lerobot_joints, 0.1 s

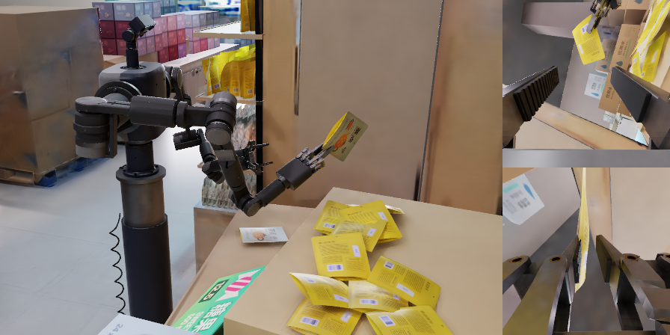R joints -6 93 -59 -75 -45 91 -2, 690 -106 460, 71 53 47, -68 69 25, 19. L joints -90 -61 159 -103 121 53 -47, 474 129 349, 82 -45 37, 25 -30 -92, 65. Camera 615 -1772 988, -10 93 -34, 99 11 0
{"right_j1.pos": -5.8, "right_j2.pos": 92.5, "right_j3.pos": -58.8, "right_j4.pos": -74.8, "right_j5.pos": -44.5, "right_j6.pos": 90.8, "right_j7.pos": -2.0, "right_grip.pos": 25, "left_j1.pos": -90.0, "left_j2.pos": -61.0, "left_j3.pos": 159.4, "left_j4.pos": -102.9, "left_j5.pos": 121.4, "left_j6.pos": 53.3, "left_j7.pos": -46.8, "left_grip.pos": 86}

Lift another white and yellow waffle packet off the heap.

{"right_j1.pos": -1.8, "right_j2.pos": 95.9, "right_j3.pos": -67.9, "right_j4.pos": -68.9, "right_j5.pos": -55.6, "right_j6.pos": 86.3, "right_j7.pos": -14.7, "right_grip.pos": 19, "left_j1.pos": -90.0, "left_j2.pos": -61.0, "left_j3.pos": 159.4, "left_j4.pos": -102.9, "left_j5.pos": 121.4, "left_j6.pos": 53.3, "left_j7.pos": -46.8, "left_grip.pos": 88}
